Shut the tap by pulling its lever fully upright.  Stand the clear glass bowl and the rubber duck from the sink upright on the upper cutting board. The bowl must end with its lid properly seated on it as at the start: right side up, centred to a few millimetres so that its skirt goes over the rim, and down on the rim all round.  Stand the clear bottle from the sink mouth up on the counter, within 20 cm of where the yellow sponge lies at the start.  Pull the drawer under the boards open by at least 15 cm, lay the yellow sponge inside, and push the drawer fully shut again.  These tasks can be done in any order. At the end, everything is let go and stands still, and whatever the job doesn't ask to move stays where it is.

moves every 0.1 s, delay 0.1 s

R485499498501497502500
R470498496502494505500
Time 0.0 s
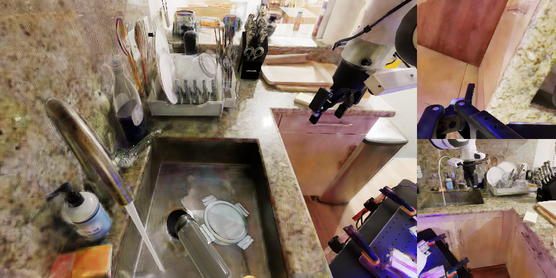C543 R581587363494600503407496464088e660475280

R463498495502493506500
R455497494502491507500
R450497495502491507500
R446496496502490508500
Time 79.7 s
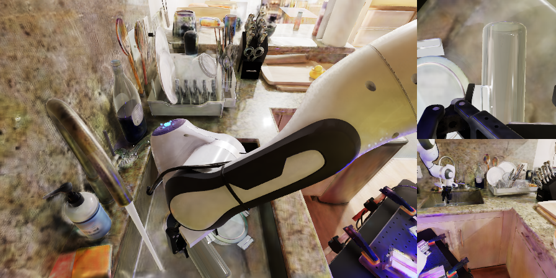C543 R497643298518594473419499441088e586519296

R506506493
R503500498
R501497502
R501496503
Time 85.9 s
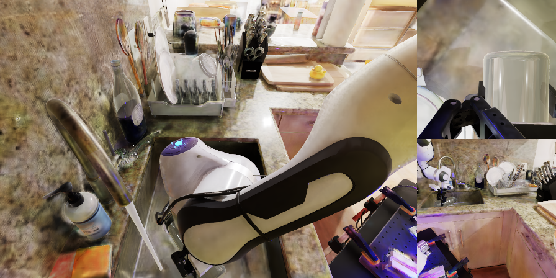C543 R500645287515594470420494440066e588515293

R496502501
R496502501
R496502501
R496502501
R496502501
R497502501
R498502501
hold
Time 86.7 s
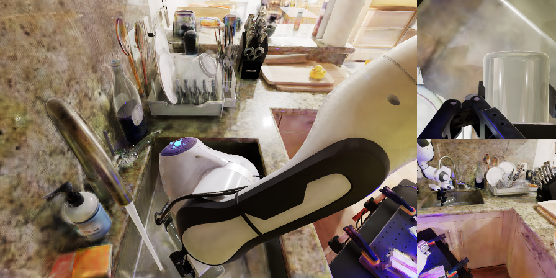C543 R499646287514594470420493440066e588516293

hold
hold
hold
hold
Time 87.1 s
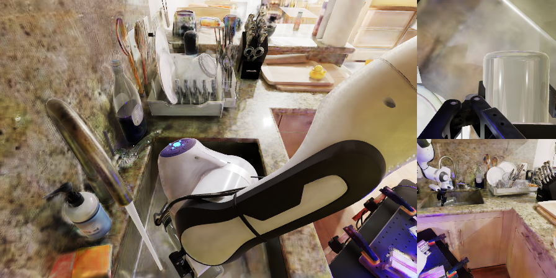C543 R498646287514595470420493440066e587516293

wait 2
R502499499
R502499499
R501482509
R500466519501500498490
R505450535503503496490
R511439547506504495490
R520445549509506493490
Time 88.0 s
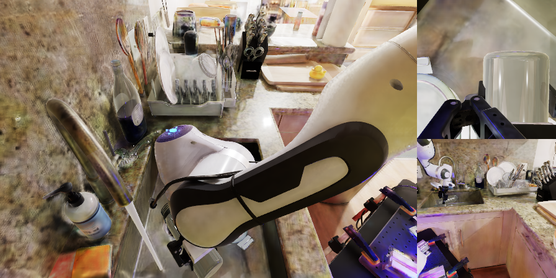C543 R498639293515594471419495442066e589514293

R526455547510507492490
R529466541511507492490
R526479530509506493490
R529484529510506493490
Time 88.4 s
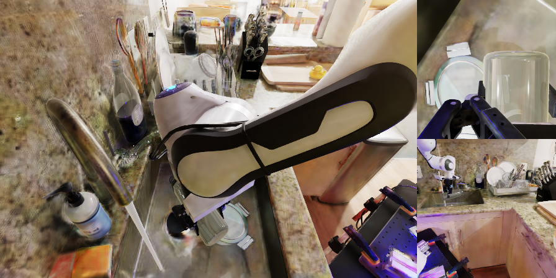C543 R502625307520595477415505447066e593508295

R532486531510506493490
R536484535512507492490
R532485528510505494490
R534484529511506494490
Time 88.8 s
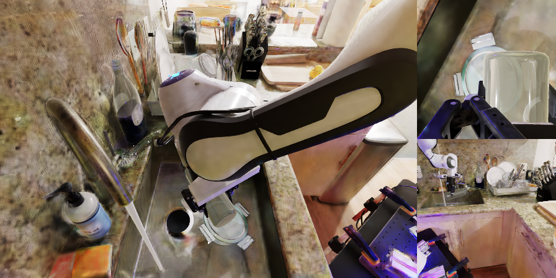C543 R508622317525595484412515454066e595506295

R536484530511506494490
R539484533512507493490
R534486527510505494490
R534486528511506495490
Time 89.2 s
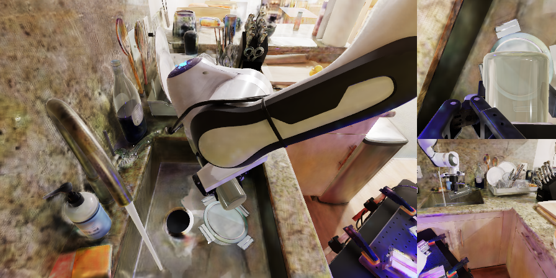C543 R516619326530595491411525462066e597503295

R536486529512506495490
R539486533513506494490
R534487526510505495490
R534487526510505495490
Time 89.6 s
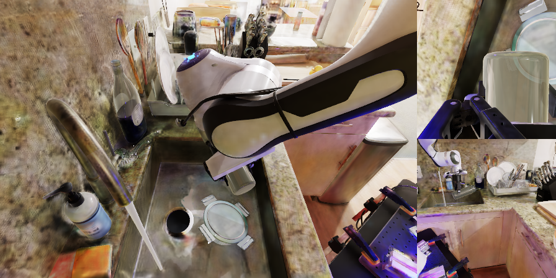C543 R524615337535594500410534472066e600500295

R535486528511506495490
R538485532513506495490e518483504
R532487526511505496490e517484504
R534488526511505497490
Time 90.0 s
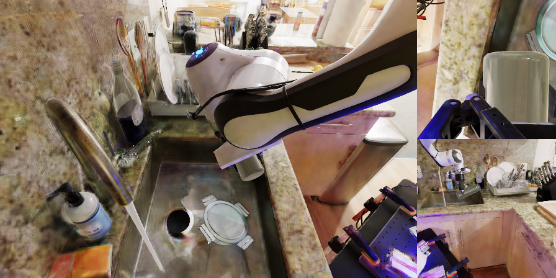C543 R532612347540591507410541482066e602498296

R536489528511505497490
R539490532512506496490
R533492526510504497490
R533493526510504498490
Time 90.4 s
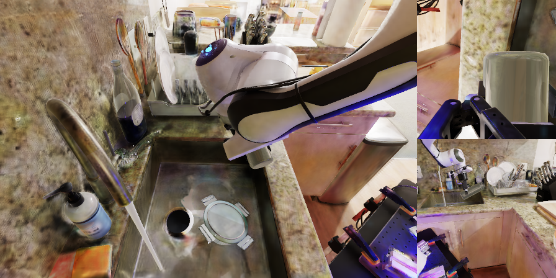C543 R541610356545588514411546493066e605495297

R534493527512504498490
R536492531513505498490
R530493525511503499490
R530494525511503500490
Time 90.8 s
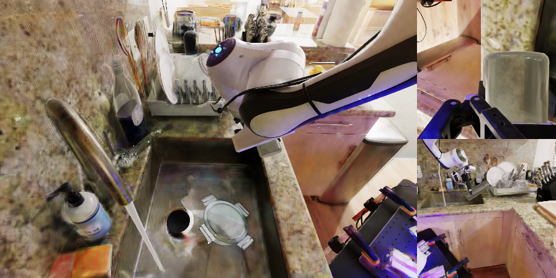C543 R549608365549585520413550504066e607494297

R531494527512503500490
R534493530514503500490
R528494524511502500490
R529495524511502501490
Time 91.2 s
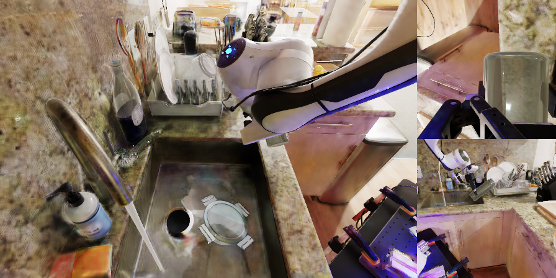C543 R557607374552581526415551514066e608493298

R530495525512502501490
R533495529513502501490
R528496522511501501490
R528497523511501501490
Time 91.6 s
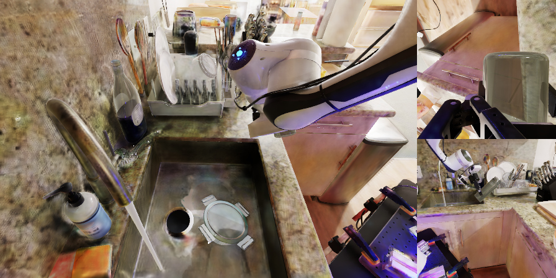C543 R565605383555577533417550524066e610492298

R529497524512501501490
R532496528513501501490
R527498522510500501490
R528499522510500501490
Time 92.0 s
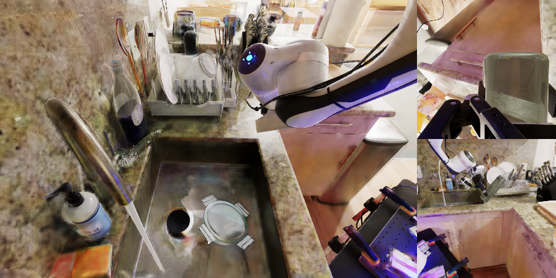C543 R574603392558571540419547534066e611491299

R529499523511500502490
R532499527513501502490e514492507
R527500521510500502490
R527502521510500502490
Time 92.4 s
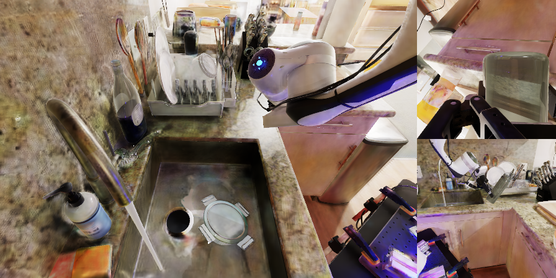C543 R583602401561565546421543543066e612491300

R528502524510500503490
R532502528512500503490
R527504523509499503490
R528506524510499502490
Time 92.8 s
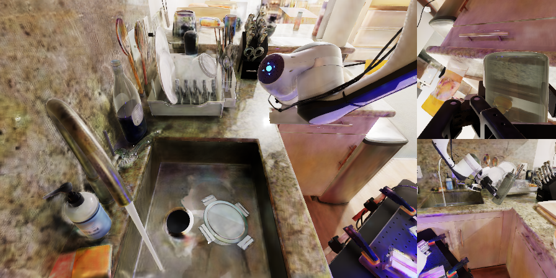C543 R592601410562558552422536552066e612490302

R528507525511499502490
R531508529512499502490
R526509524509499502490
R527510525510499502490
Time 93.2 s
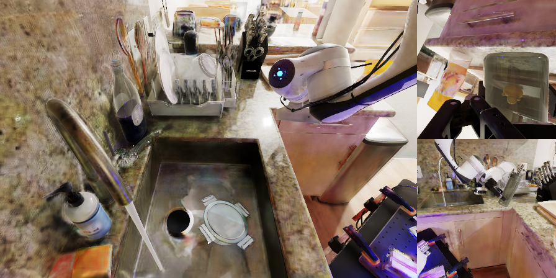C543 R601600419563552558424528558066e612491303

R528511527511499502490
R531511531512498502490
R526512525509498501490
R527513525509498501490
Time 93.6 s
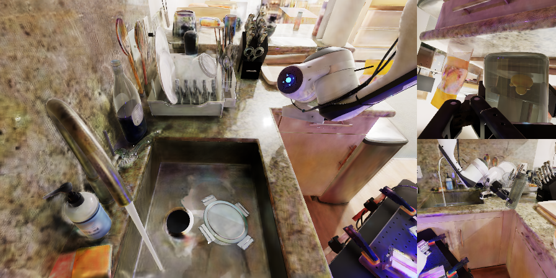C543 R609600426563546562424520562066e610493305

R528513526510498502490
R531514530512498502490
R527514524509498502490
R528515525508498501490e489515516
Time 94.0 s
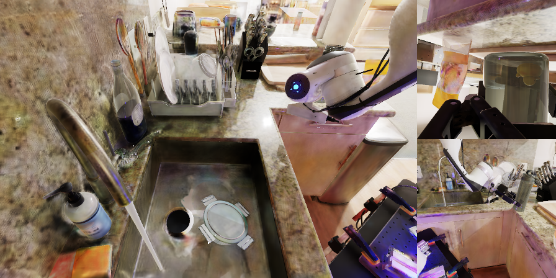C543 R618601434564539567425511565066e606497308

R528514527507497501490
R530514531508497502490
R525513527506497502490
R524519528503497501490
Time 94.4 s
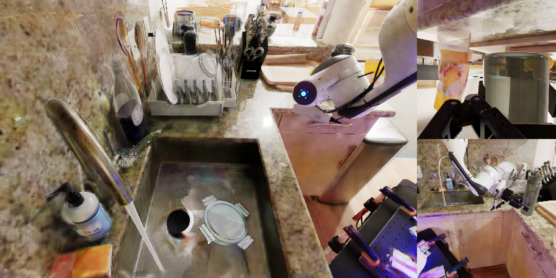C543 R629602443564531570426502567066e603502312

R521523526501497501490
R520526525500496501490
R519526523500496500490
R513523518499496500490
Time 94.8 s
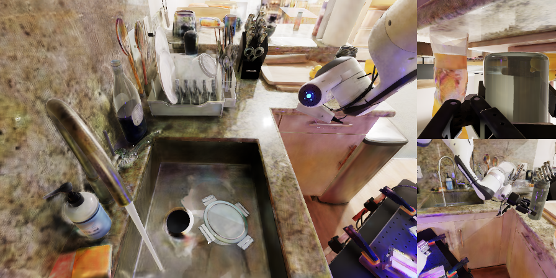C543 R635605448564530571426499567066e601506317

R507523512498497500490
R501524507497497500490
R499525504497497500490
R499525502497497501490
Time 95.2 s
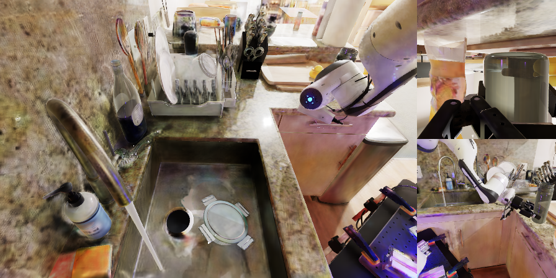C543 R638609452564528572426499567066e598512320

R500526501496497501490
R500525501496497501490e494514507
R500524501496497501490e494514507
R501523501496498501490
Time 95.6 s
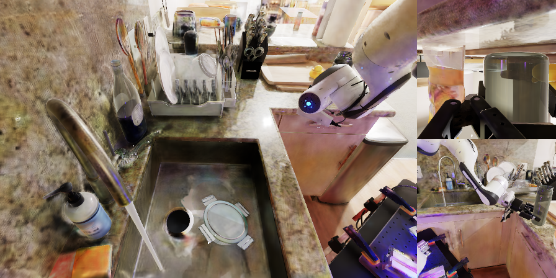C543 R638612452563527572425498566066e597514321

R501519501496498501490
R502516500496499501490
R502514500496499502490
R502513499496499502490
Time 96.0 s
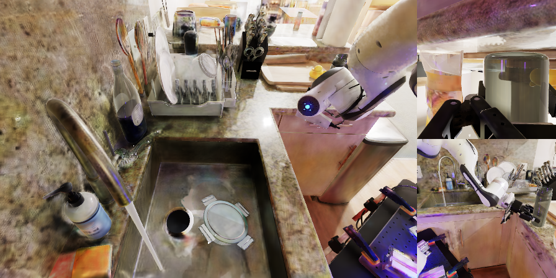C543 R637614453563527573424499565066e595517321

R502513499496499502490
R502513498496499502490
R503511498497499501490
R502508498
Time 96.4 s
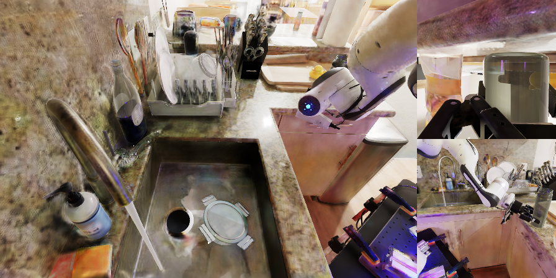C543 R638616453562529573424499565066e595517322

R501505499
R499502499
R498501499
hold
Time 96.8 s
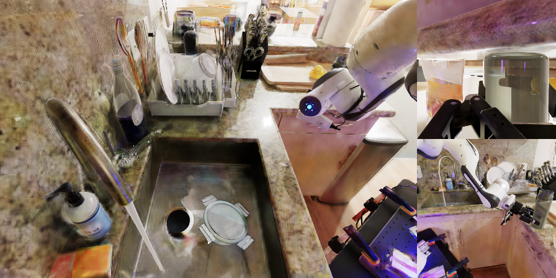C543 R638617453562530573424500565066e595518322

hold
hold
hold
hold
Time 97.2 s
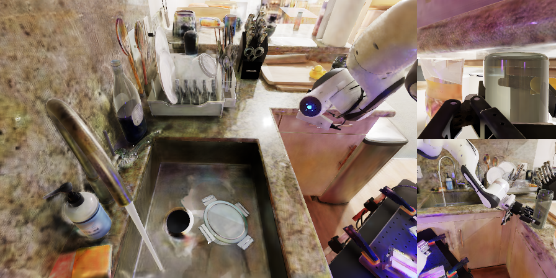C543 R638617453562530573424500565066e595518322

hold
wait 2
R500500499500501501523
R500500499500501501523
R500500499499501500523
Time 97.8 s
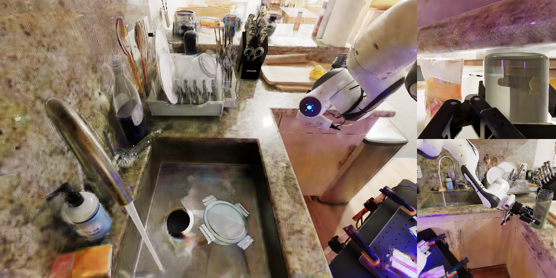C543 R638617453561530573423500564069e595518322

R501498500500501500516
R503495501500501500507
R504494501
R503495501
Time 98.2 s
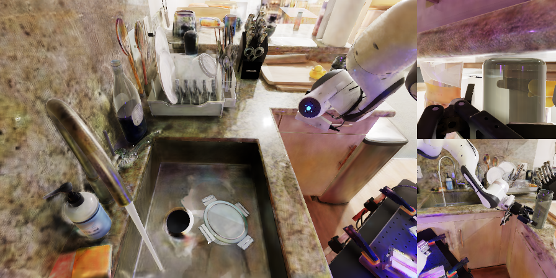C543 R637618452561531573423500564089e595517323

R503496501
R501498500
hold
hold
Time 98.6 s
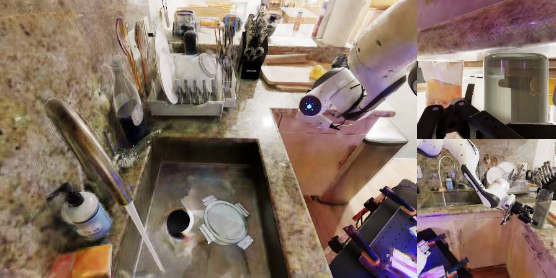C543 R638617453562531573424499565089e596517323

hold
R491495488
R482491477
R477488471
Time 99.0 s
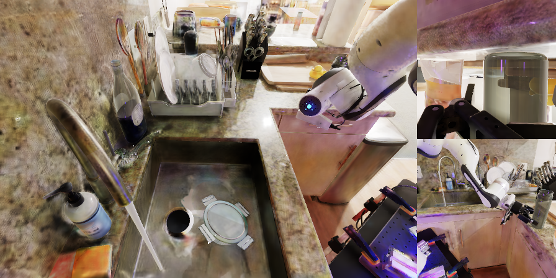C543 R636617452562530573424500565089e596516321

R472487463
R471487459
R471487457
R478490464
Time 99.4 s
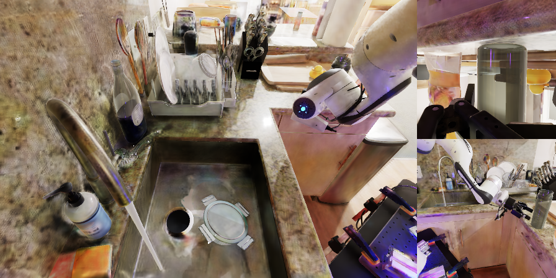C543 R628613445561529573423500564089e596512315

R477492465496500500500
R475493466495500499500
R471492464493500498500e511479478
R475494469494500499500
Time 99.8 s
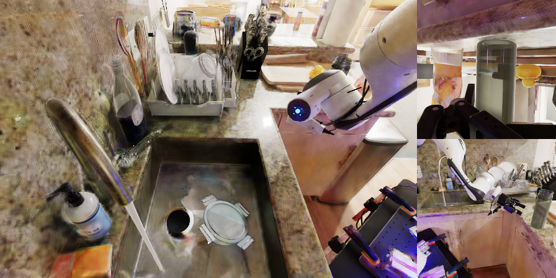C543 R619610437561530573423502563089e597507308

R472494468493499498500
R471495468492498497500
R467495466490498497500
R473496471492498498500
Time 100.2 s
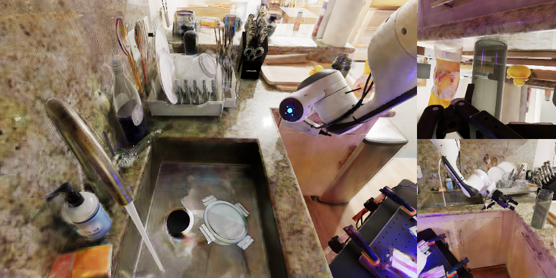C543 R610608429560534572422509561089e599502303

R473496470491498497500
R472496469491497497500
R468497466490497496500
R473497471492498497500
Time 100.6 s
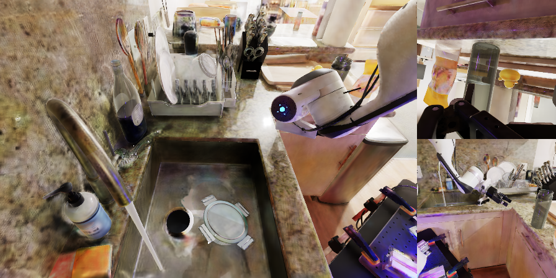C543 R599606420559539571420518557089e602498300

R472498469492498497500
R471499468492497497500
R468500465491496496500
R473500471493497497500
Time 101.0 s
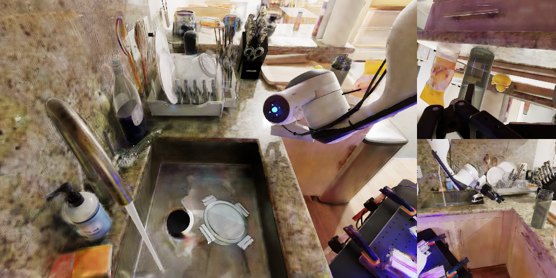C543 R590606412558543569419526552089e605496298

R473501469493497497487
R473503468492497497487
R471504464492496496489
R476503470493497497500
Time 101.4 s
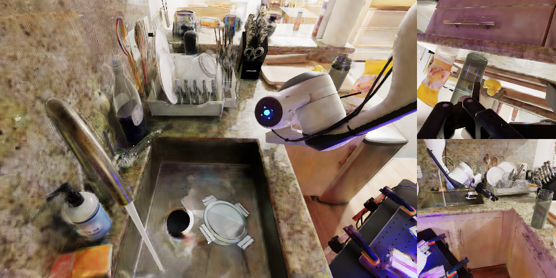C543 R582607403557547568418533546075e606494295

R476504468493497497500
R475505467493497497500
R473506463492496496500
R477505469494497497500
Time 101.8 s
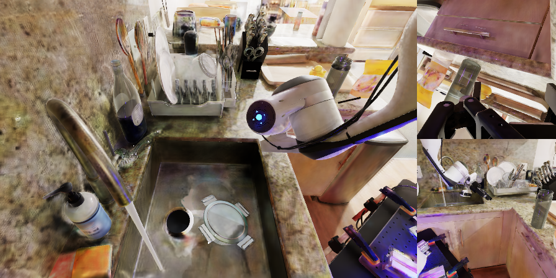C543 R574608393555551566417539539075e606494293

R477506467494497496500
R477508466493496496500
R474509462492496496500e496503495
R479507469494497497500
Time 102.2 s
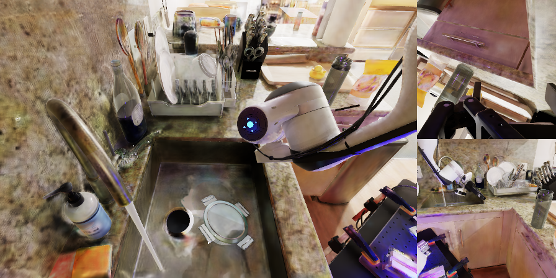C543 R567610383554555564416545531075e606494291

R478508468494497497487
R478510468493496497487
R476512464492496496489
R481510470494497497500
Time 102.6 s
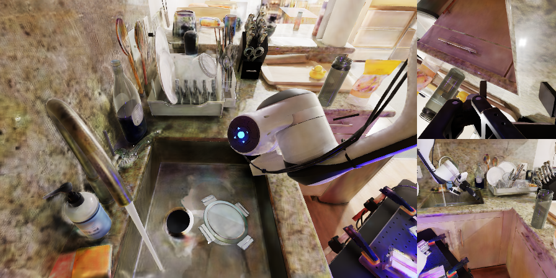C543 R560612373552558563416550523062e606494290

R480511469494497497500
R479513467493496496500
R477515463492495496500
R481514469495496496500
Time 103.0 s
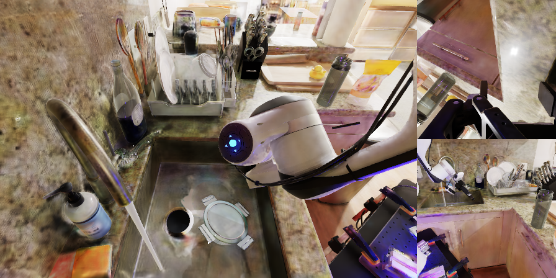C543 R553613363549563560416553513062e605494288

R480515468495496496500
R479517467495496496500
R476519463494496495500
R480518470496497496500
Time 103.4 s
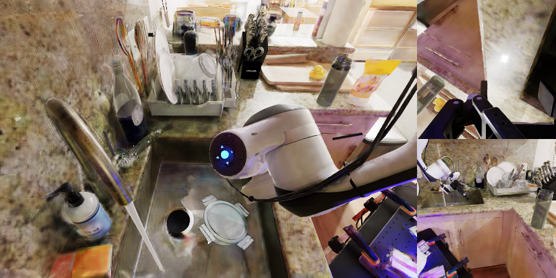C543 R548615355547566558417555505062e605495287

R479519469496496495486
R478521468495496495486
R475522464494495495489
R479520470496496496500
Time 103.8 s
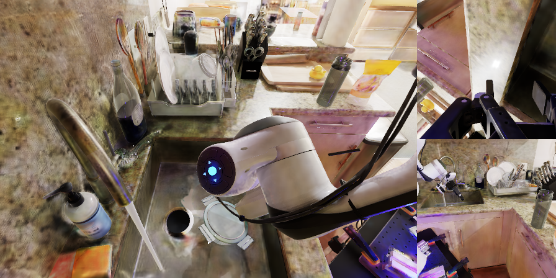C543 R540618343546569556419558495048e602497285

R478521469496496496500
R477522468495495496500
R474524464494495496500
R479522471496496496500
